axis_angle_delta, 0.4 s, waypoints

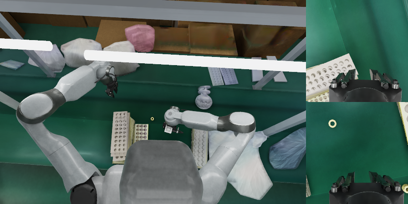R 379 -140 75, 3 -3 -100, 26 97 -2, 37. L 542 226 309, 0 0 -100, 94 -35 0, 37. Camera 28 -21 1280, 43 0 -90, 1 -100 1

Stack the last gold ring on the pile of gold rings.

right position: -15.2 -4.8 -5.1; rotation: 0.21 0.28 -0.94 5.7; gripper: 3.8
left position: 0.0 0.0 0.0; rotation: -0.55 0.71 -0.44 0.1; gripper: 3.7
